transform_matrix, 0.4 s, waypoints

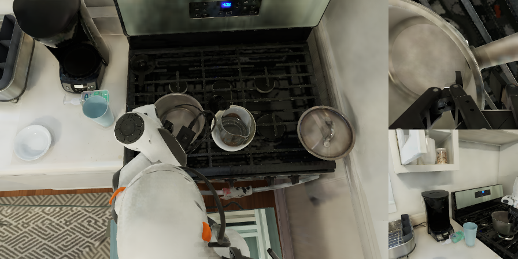R 339 83 126, 17 -12 -98, -82 54 -21, 40. Camera 102 -12 971, 32 -1 -95, -3 -100 0
matrix: -0.549 -0.817 0.174 0.339 -0.836 0.537 -0.115 0.083 0.001 -0.209 -0.978 0.126; gripper: 0.040

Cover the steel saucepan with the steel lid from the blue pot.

matrix: -0.571 -0.804 0.166 0.320 -0.821 0.559 -0.117 0.083 0.001 -0.203 -0.979 0.250
